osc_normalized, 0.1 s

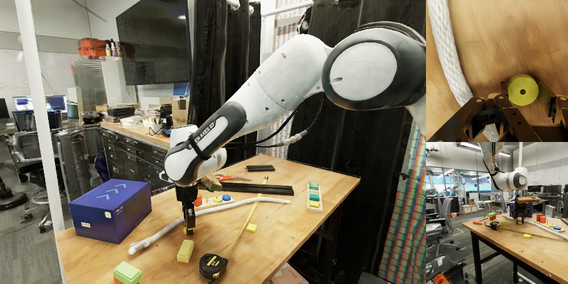R 635 121 15, 0 1 -100, -89 46 1, 35. Camera 125 469 470, 71 -66 -25, -68 -73 -3

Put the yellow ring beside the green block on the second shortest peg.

[0.000, -0.007, 0.090, 0.000, 0.000, 0.000, 0.49]
